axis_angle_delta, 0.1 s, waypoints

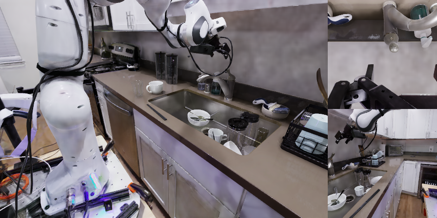R 779 45 307, 71 1 -70, -2 100 0, 88. Camera -20 -506 458, 53 72 -46, 80 -60 -2

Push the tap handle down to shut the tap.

done
